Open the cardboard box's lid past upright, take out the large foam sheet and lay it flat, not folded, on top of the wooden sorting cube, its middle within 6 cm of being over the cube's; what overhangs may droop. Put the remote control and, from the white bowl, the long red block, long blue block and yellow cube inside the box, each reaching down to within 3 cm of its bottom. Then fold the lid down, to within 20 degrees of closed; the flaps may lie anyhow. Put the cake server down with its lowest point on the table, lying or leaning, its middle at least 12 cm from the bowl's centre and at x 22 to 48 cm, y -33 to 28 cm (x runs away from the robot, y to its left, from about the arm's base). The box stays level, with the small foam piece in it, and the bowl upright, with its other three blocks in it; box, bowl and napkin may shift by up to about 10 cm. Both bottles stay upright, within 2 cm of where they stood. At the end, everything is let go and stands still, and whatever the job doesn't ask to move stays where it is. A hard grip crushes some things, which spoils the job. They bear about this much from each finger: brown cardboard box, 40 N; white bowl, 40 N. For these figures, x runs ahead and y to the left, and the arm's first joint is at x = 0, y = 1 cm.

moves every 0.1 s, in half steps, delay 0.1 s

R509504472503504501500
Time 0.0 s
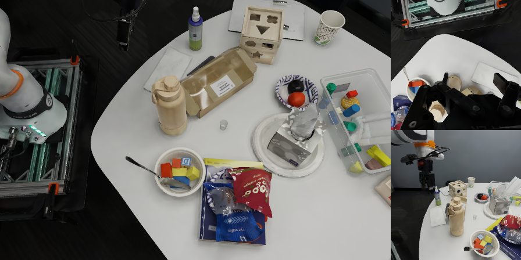C564 R451651389475595483505519598087e360548365

R517510443504508505500
R520512431504508505500
R524516416505508506460
R525518408507508506460
R525516417506508504460
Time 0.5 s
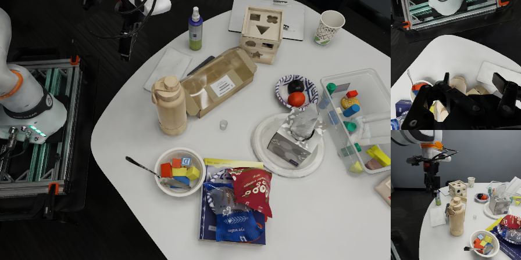C564 R453652380471595487510517598080e362547364

R528518414506508504461
R529518411504508505470
R529516420504506505479
R532518417504506505488
R536518412504506505500
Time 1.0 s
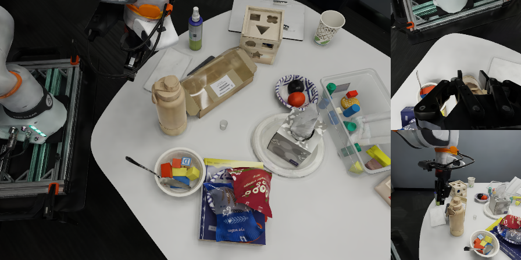C564 R457656365467594493517513598037e367547363

R535516419504506505500
R535518415507506506500
R538522411507508506500
R537520419504506505500
R539524413505506506500
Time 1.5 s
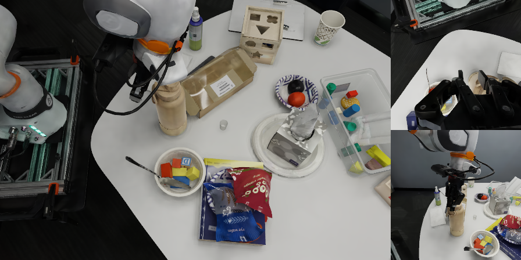C564 R461659351464593500523509597036e376546361

R539528413505506506500
R537526419505506506500
R538530416505508506500
R541534412505508506500
R538532420504506505500
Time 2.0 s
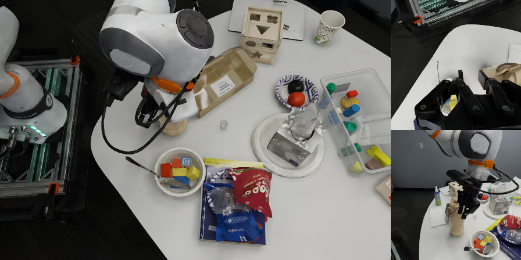C564 R466664337461592506529506595036e388547357

R540536420505508506500
R542540421507508506500
R541538428507508506500
R541544428509508505500
R542548429511510506500
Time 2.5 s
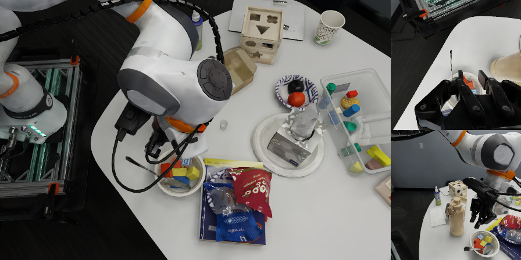C564 R471671322458590510535506594036e401551353

R539546437511510504500
R537552438511510506500
R535554442510510506500
R531552448509508505500
R526540461509506505500
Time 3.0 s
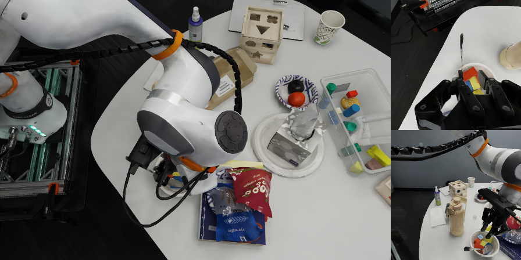C564 R476680311457589516540503591036e413557347

R514534478508506503500
R505530491508504503500
R496526497507504501500
R494522501506502499500
R496518500
